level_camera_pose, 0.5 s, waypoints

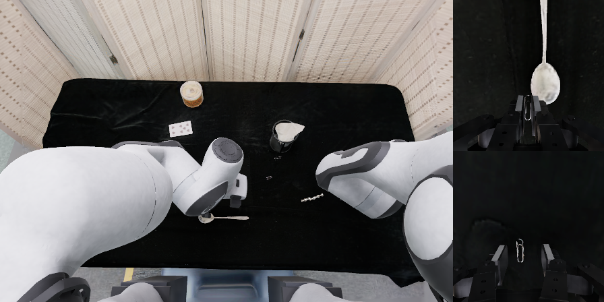R 376 818 215, 0 100 0, 15 0 -99, 34. L -78 791 165, -23 96 -16, -7 -18 -98, 7. Camera 849, -1 91 41, 100 1 0
R594704304500600500515500401034 L480698291477596484493482402007

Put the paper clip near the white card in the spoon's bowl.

L482702286476596484497483401000
